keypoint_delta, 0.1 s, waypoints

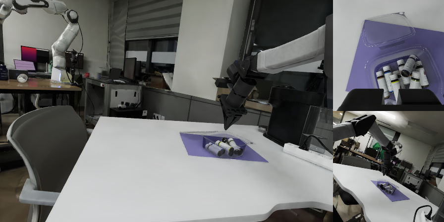R 252 168 656, -11 83 55, 97 -1 22, 0. Camera 294, 2 20 98, 99 -12 0

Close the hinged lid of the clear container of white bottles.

R501515501500505491500505491
